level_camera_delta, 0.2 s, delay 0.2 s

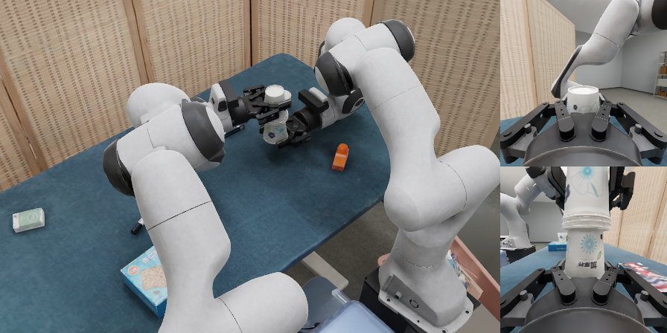R 52 1013 1117, -82 0 -57, -57 -1 82, 70. L 80 882 1133, 94 -11 32, 32 0 -95, 56. Camera 1088, -1 71 70, 100 1 0

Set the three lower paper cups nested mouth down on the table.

R500500500500500500501 L500486499500500500499
